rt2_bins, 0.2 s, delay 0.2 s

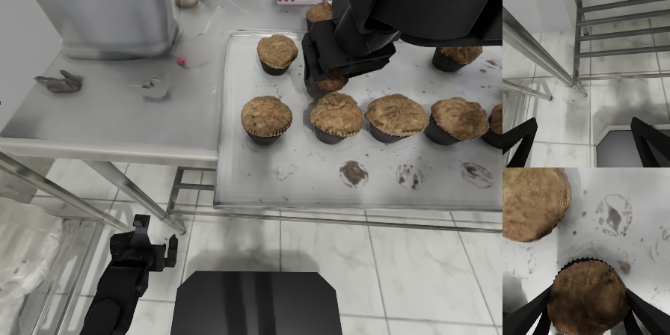R 547 -102 44, 34 9 -94, 27 -96 1, 64. L 350 278 -299, 67 10 -73, -3 -99 -16, 99. Base. Camera 220 24 298, 50 0 -87, 1 -100 0

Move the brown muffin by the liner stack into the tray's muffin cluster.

0 126 128 126 128 129 129 96 128 128 128 128 128 128 2 128 128 128
